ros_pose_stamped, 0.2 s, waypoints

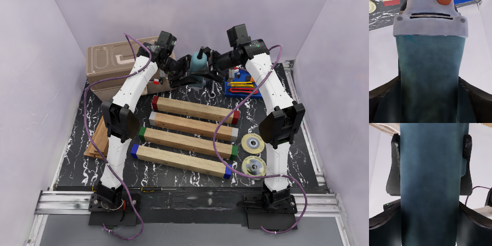R 434 -13 320, 19 77 -61, -96 1 -28, 55. L 449 -24 257, 17 -65 -74, 97 -1 24, 58. Camera -179 11 947, 51 2 -86, 1 -100 -2
right_pose: {position: {x: 0.4339, y: -0.0128, z: 0.3202}, orientation: {x: -0.671, y: 0.594, z: 0.207, w: 0.393}}
right_gripper: {position: 0.0549}
left_pose: {position: {x: 0.4495, y: -0.0237, z: 0.2572}, orientation: {x: 0.692, y: 0.624, z: -0.167, w: 0.322}}
left_gripper: {position: 0.0585}

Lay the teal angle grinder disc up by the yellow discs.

right_pose: {position: {x: 0.4353, y: -0.0108, z: 0.3124}, orientation: {x: -0.669, y: 0.599, z: 0.218, w: 0.383}}
right_gripper: {position: 0.0146}
left_pose: {position: {x: 0.4496, y: -0.0237, z: 0.2614}, orientation: {x: 0.690, y: 0.625, z: -0.170, w: 0.324}}
left_gripper: {position: 0.0183}
